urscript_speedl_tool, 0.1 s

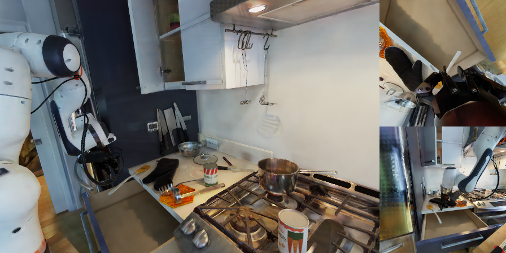R -456 443 912, 14 96 23, -99 11 13, 41. Camera 552, -2 24 97, 100 8 0

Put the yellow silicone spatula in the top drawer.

speedl(in_tool([-0.144, -0.013, 0.041, 0.00, -0.07, 0.45]), a=5)
rq_move(139)
